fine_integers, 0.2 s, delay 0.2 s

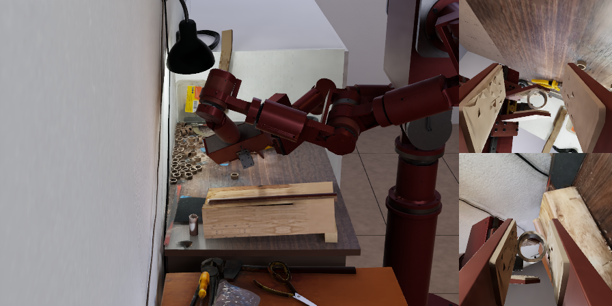R 422 22 139, 69 65 -32, -39 -4 -92, 19. L 428 93 143, -35 -68 -65, 91 -7 -41, 36. Camera 477 1779 890, 0 -92 -40, -100 0 0
42176,2207,13919,-16535,9640,-3897,1871,42802,9307,14344,17967,19729,-11881,3560

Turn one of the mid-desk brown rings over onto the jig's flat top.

42259,3052,14473,-15831,9983,-3564,460,42817,9327,14349,17967,19732,-11876,3513
